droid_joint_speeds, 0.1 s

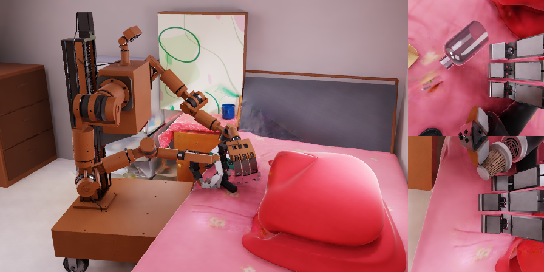R joints 87 -91 -114 -110 -46 31 20, 402 -189 36, -18 -20 -96, -66 75 -3, 18, tips -139 -53 129, -137 -96 123, -91 -103 116, -71 -129 105. L joints -137 -103 -55 23 -114 -49 -64, 531 -83 31, -8 25 -96, 86 -46 -19, 35, tips -136 63 125, -131 103 125, -107 130 125, -83 154 113. Camera 570 -1773 860, -10 93 -34, 99 11 0

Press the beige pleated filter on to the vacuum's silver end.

[0.00, 0.00, 0.00, 0.00, 0.00, -0.01, 0.00, 0.85, 0.000, 0.000, 0.000, 0.000, 0.000, 0.000, 0.000, 0.000, 0.000, 0.000, 0.000, 0.000, 0.00, -0.04, -0.04, -0.10, -0.01, -0.02, 0.11, 0.71, 0.000, 0.000, 0.000, 0.000, 0.000, 0.000, 0.000, 0.000, 0.000, 0.000, 0.000, 0.000]
